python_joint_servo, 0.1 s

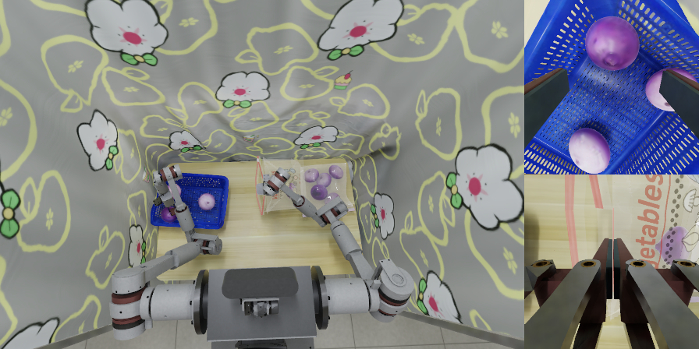R joints 149 -101 -126 -96 20 132 47, 434 -38 201, 35 0 -94, 4 -100 1, 1. L joints -111 -111 94 -120 45 141 -96, 377 407 133, -8 16 -98, 87 50 1, 78. Camera 63 -7 1347, 35 -1 -94, -3 -100 0
right.servo_j([2.606, -1.770, -2.200, -1.669, 0.343, 2.304, 0.813])
right.gripper.move(0.001)
left.servo_j([-1.931, -1.939, 1.634, -2.099, 0.785, 2.466, -1.675])
left.gripper.move(0.078)

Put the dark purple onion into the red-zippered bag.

right.servo_j([2.650, -1.786, -2.178, -1.660, 0.381, 2.323, 0.764])
right.gripper.move(0.000)
left.servo_j([-1.825, -1.907, 1.652, -2.075, 0.663, 2.376, -1.794])
